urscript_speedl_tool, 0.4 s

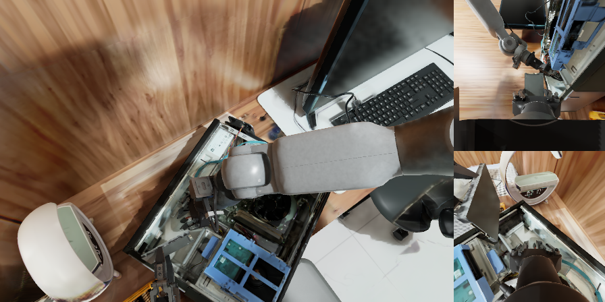R -112 766 141, -51 85 -17, -32 0 95, 30. L -122 623 51, -17 9 98, 3 100 -8, 70. Camera 809, 1 91 41, 100 -1 0

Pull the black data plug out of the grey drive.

speedl(in_tool([0.014, 0.013, -0.067, 0.00, 0.00, 0.00]), a=5) # right
rq_move(169) # right
speedl(in_tool([0.000, 0.000, 0.000, 0.00, 0.00, 0.00]), a=5) # left
rq_move(174) # left
